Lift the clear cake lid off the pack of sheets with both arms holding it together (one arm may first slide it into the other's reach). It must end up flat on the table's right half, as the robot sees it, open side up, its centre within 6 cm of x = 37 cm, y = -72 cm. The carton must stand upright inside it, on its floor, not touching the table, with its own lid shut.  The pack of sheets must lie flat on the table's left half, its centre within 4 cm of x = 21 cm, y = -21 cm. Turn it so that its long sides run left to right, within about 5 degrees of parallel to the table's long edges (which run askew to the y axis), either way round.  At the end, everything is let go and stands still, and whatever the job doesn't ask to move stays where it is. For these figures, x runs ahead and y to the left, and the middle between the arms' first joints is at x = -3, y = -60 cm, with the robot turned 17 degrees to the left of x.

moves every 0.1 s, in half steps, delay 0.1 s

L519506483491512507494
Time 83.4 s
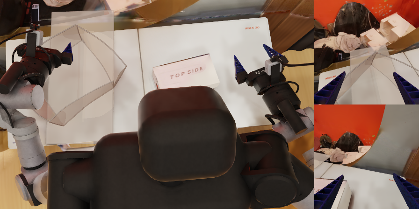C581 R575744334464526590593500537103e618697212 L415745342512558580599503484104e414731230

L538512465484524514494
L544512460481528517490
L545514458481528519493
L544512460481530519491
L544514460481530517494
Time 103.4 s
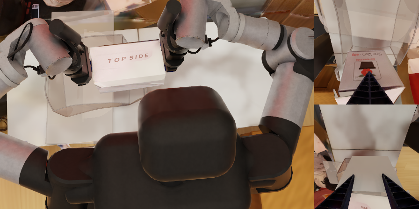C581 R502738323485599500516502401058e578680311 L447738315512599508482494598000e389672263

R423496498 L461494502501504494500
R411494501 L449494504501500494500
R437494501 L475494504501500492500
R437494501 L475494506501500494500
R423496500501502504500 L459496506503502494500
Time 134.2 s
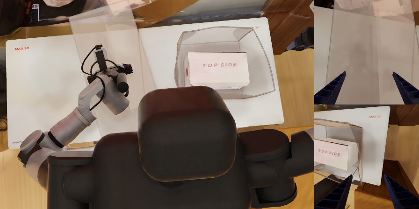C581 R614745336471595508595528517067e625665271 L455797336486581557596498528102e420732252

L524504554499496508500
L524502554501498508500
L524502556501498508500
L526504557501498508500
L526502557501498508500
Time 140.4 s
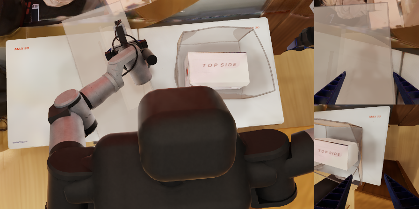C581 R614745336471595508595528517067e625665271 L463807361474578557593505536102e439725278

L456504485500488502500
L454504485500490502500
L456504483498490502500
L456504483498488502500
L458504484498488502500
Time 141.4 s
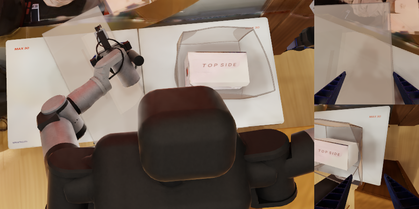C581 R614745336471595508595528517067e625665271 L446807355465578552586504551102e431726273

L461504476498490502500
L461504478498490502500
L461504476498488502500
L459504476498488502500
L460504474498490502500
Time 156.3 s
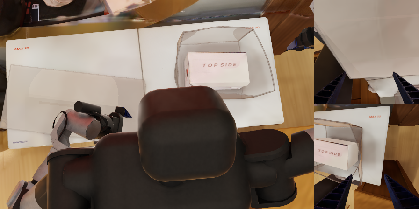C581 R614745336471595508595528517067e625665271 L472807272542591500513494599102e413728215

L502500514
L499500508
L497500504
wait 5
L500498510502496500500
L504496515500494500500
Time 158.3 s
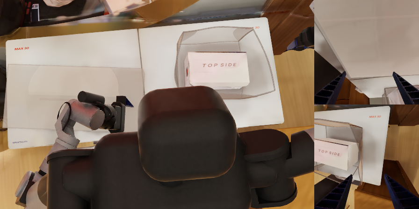C581 R614745336471595508595528517067e625665271 L475806283541591504503494600102e416732222

L505500519
L505500519500496500500
L505500519
L506500517500496500500
L506500517
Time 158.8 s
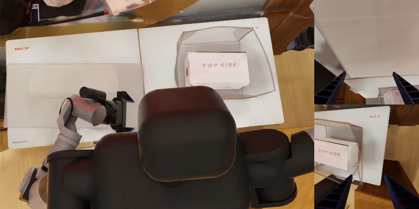C581 R614745336471595508595528517067e625665271 L476806288541591505500494600102e418733225

L506500517500496500500
L505500519
L505500519500498500500
L503498519500496500500
L503500519
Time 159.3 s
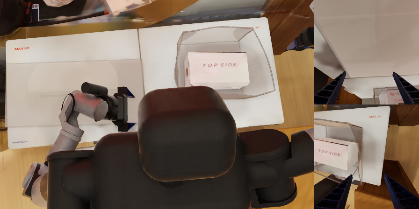C581 R614745336471595508595528517067e625665271 L477806292541591507496494600102e420735228

L503500519500496500500
L503500519e515508506
L503500519502496500500
L503500519
L504500517500496500500
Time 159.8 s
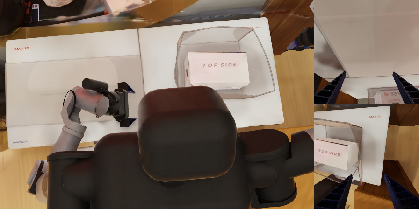C581 R614745336471595508595528517067e625665271 L477807297540591508493494600102e422736231

L504498517
L502500512
L502500510500498498500
L504500511
L504498513500498500500
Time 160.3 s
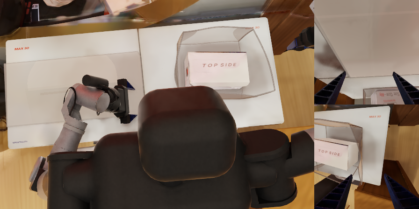C581 R614745336471595508595528517067e625665271 L477807300540591509490494599102e423737233

L505498509
hold
hold
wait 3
L503460482
L503418466
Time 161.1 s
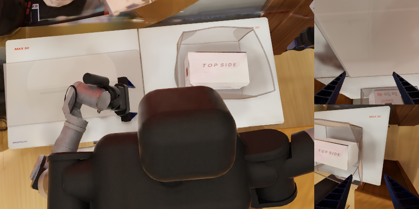C581 R614745336471595508595528517067e625665271 L478803300540591509489494599102e423736234

L501398468
L502394474
L502392476
L499392478
L498438488
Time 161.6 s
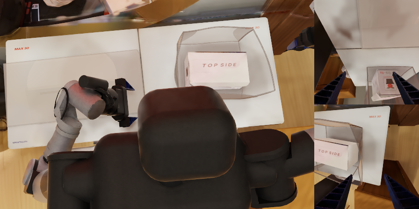C581 R614745336471595508595528517067e625665271 L479776293541591509489495599102e418734232

L498482500e485490506
L496500497e486492502
hold
L499502496
hold
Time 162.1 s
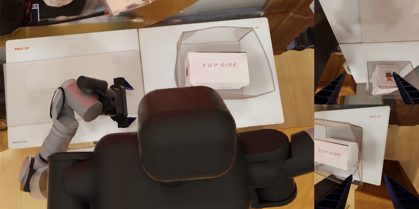C581 R614745336471595508595528517067e625665271 L479774293540591510489494599102e416733234

hold
hold
hold
hold
hold
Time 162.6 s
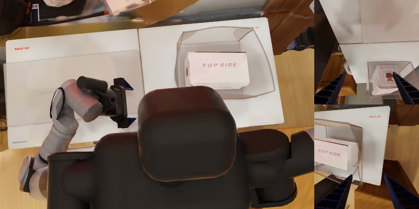C581 R614745336471595508595528517067e625665271 L479774293540591510490494599102e416733234

hold
hold
hold
hold
hold
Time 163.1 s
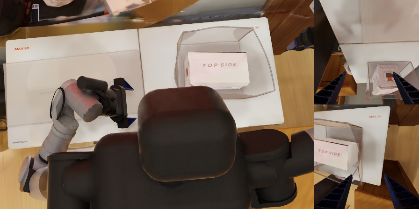C581 R614745336471595508595528517067e625665271 L479774293540591510490494599102e416733234

done
